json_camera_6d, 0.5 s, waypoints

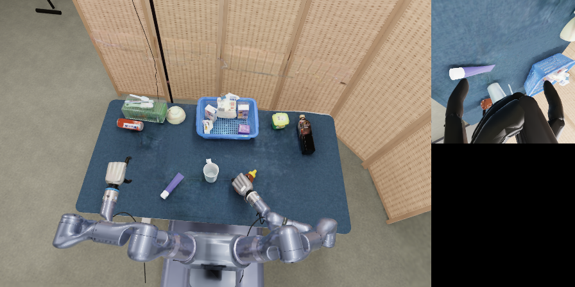R 147 223 1379, 3 41 91, -74 -60 30, 90, tips -37 79 130, -49 152 135, -46 76 90, -56 72 72, -63 75 51. L -414 129 1262, 55 1 84, 0 -100 1, 96, tips 30 74 132, 43 155 136, 39 78 82, 46 79 64, 56 80 46. Camera 1359, 2 -47 -88
{"right": {"position": [0.147, 0.223, 1.379], "rotation": [-0.668, 0.686, -0.289, -0.743, -0.598, 0.300], "gripper": 0.090, "thumb": [-0.037, 0.079, 0.130], "index": [-0.049, 0.152, 0.135], "middle": [-0.046, 0.076, 0.090], "ring": [-0.056, 0.072, 0.072], "little": [-0.063, 0.075, 0.051]}, "left": {"position": [-0.414, 0.129, 1.262], "rotation": [-0.837, 0.002, 0.548, 0.003, -1.000, 0.009], "gripper": 0.096, "thumb": [0.030, 0.074, 0.132], "index": [0.043, 0.155, 0.136], "middle": [0.039, 0.078, 0.082], "ring": [0.046, 0.079, 0.064], "little": [0.056, 0.080, 0.046]}}

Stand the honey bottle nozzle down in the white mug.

{"right": {"position": [0.147, 0.227, 1.388], "rotation": [-0.670, 0.684, -0.289, -0.742, -0.599, 0.301], "gripper": 0.096, "thumb": [-0.037, 0.079, 0.129], "index": [-0.049, 0.152, 0.135], "middle": [-0.046, 0.076, 0.090], "ring": [-0.056, 0.072, 0.072], "little": [-0.063, 0.075, 0.051]}, "left": {"position": [-0.414, 0.129, 1.262], "rotation": [-0.837, 0.002, 0.548, 0.003, -1.000, 0.009], "gripper": 0.095, "thumb": [0.030, 0.074, 0.132], "index": [0.043, 0.155, 0.135], "middle": [0.039, 0.078, 0.082], "ring": [0.046, 0.079, 0.064], "little": [0.056, 0.080, 0.046]}}
